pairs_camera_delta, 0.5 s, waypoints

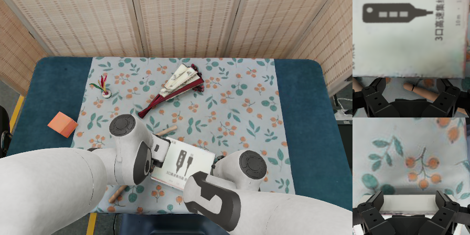R 134 227 795, -14 36 92, -35 86 -39, 85. L -83 161 824, 16 44 88, -33 87 -37, 85. Camera 864, -1 -40 -92

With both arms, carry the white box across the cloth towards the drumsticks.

R: position x=-34 y=+4 z=+19 rotation rx=+0.9 ry=-1.3 rz=-0.3 | L: position x=+20 y=+15 z=+13 rotation rx=-0.3 ry=+1.0 rz=-0.1
